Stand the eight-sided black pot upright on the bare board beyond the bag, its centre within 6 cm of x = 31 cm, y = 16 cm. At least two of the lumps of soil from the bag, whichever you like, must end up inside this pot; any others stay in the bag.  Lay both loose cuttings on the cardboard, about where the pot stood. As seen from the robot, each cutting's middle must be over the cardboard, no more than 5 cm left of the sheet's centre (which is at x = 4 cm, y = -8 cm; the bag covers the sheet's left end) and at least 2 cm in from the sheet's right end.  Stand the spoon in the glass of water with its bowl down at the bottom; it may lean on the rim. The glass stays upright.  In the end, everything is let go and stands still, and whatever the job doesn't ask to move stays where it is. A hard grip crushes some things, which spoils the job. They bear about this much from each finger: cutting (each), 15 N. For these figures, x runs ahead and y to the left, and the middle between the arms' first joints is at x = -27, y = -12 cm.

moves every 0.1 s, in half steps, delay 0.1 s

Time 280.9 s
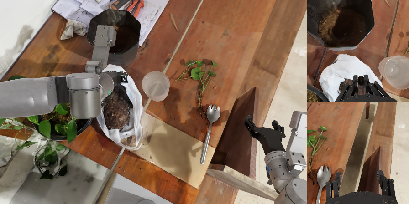C572 R581661289513560579598503481073e564649162 L472650326511582556599496487013e391576271

L503488571501508506500
L500490574499508506500
L500490574499506506500
L500496574499506506500
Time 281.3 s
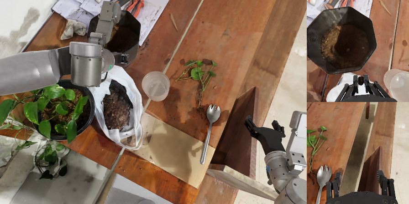C572 R581661289513560579598503481073e564649162 L473648339511583555598500481013e394577274

L500504574499508506500e527514521
L495508573499508506500e525522521
L497530560495508503500
L495546554490508502500
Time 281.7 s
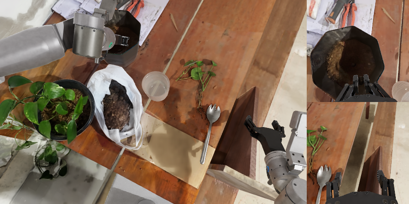C572 R581661289513560579598503481073e564649162 L472649352511584553597503475013e399578277

L490552549490508502500
L487554546492506502500
L490552539492504500500e526532515
L493548532492504502500e523532513
